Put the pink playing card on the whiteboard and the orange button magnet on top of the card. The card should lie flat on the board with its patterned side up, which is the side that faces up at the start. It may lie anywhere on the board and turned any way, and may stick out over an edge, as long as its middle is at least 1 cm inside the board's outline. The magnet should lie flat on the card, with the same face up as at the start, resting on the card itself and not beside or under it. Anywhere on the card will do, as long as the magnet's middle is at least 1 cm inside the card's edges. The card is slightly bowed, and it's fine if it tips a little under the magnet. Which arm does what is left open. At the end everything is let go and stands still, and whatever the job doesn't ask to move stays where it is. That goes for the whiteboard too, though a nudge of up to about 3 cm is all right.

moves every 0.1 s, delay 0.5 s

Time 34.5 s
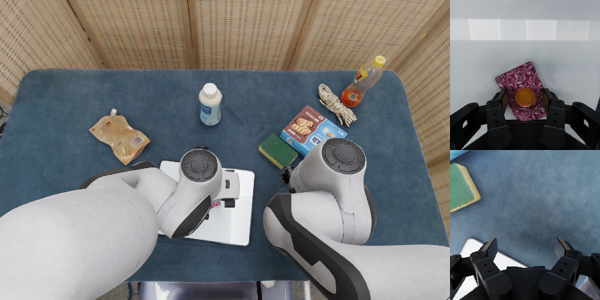C568 R557688287500600500543500410078e565549200 L498709290500600500500500400051e458559228

hold
hold
hold
L502493500500500499530
L502487500500500499530
L501470500500500500529
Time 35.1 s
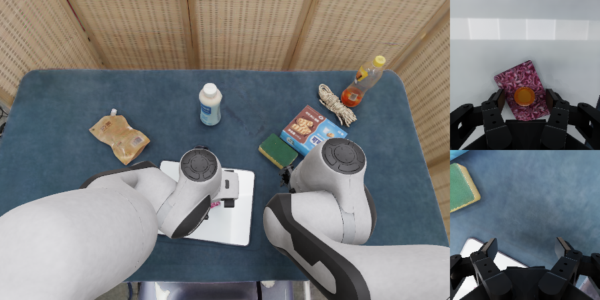C568 R557688287500600500543500410078e565549200 L497709290500600500500500400055e458559228

L500454501500501500517
L500436501501501500506
L500424500
L499429498
L498440496
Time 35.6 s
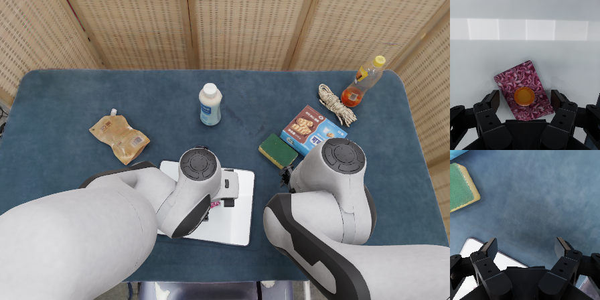C568 R557688287500600500543500410078e565549200 L498708290500600499500499400074e457558227

L497462495
L498482496
L498495496
L498501496
L499501496
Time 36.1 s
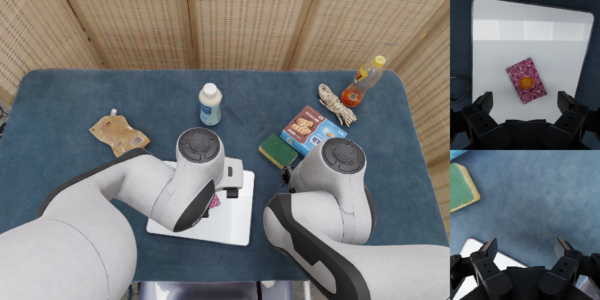C568 R557688287500600500543500410078e565549200 L498688292500600499500499400085e453552214

L499501496
L499500497
L499500498
hold
hold
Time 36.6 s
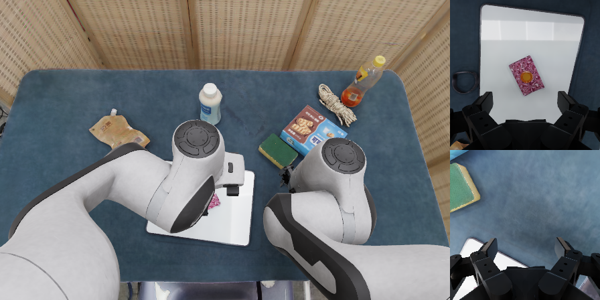C568 R557688287500600500543500410078e565549200 L498681291499600500499500400085e451550207

L500498500
L500498500
L500498500
L500498500
hold
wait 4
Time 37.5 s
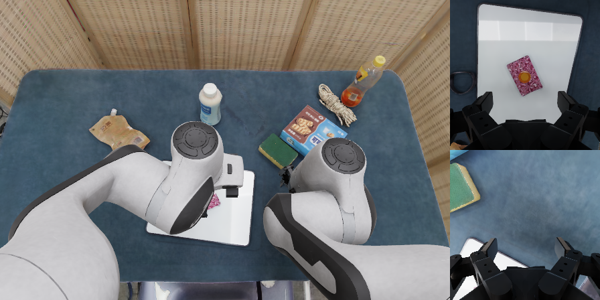C568 R557688287500600500543500410078e565549200 L498681291500600499499499400085e451550207

hold
hold
hold
hold
hold
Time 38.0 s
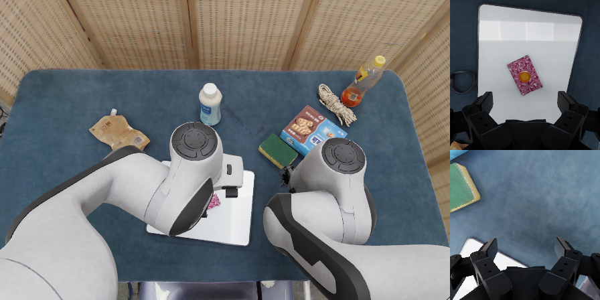C568 R557688287500600500543500410078e565549200 L498681290500600500499500400085e451550207

hold
hold
hold
hold
hold
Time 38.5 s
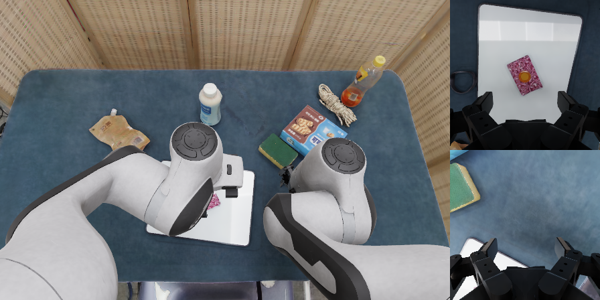C568 R557688287500600500543500410078e565549200 L498681290500600500499500400085e451550207

hold
hold
hold
hold
hold
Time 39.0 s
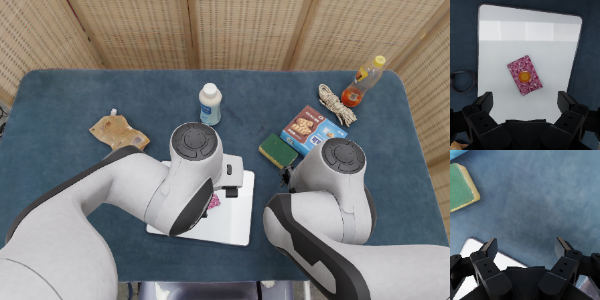C568 R557688287500600500543500410078e565549200 L498681290500600500499500400085e451550207

done
